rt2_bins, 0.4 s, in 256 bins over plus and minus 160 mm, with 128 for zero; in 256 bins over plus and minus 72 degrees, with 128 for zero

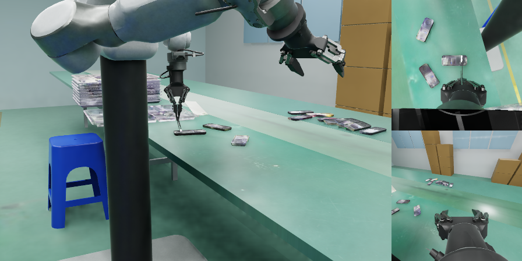R 297 -463 240, 77 29 -57, 37 -93 2, 89. L 227 180 44, -3 -12 -99, -97 25 0, 6. Camera -288 -1091 300, 41 89 -22, 91 -42 0

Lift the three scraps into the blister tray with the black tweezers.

0 128 128 128 128 128 128 0 128 127 147 128 128 128 255
